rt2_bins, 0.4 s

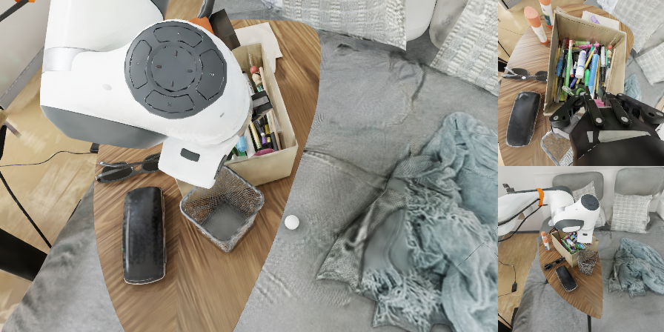R 747 185 121, -3 43 -90, 81 53 23, 27. Camera 846 -137 648, -10 44 -89, 98 21 0

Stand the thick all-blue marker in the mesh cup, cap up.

0 128 132 119 125 135 116 180
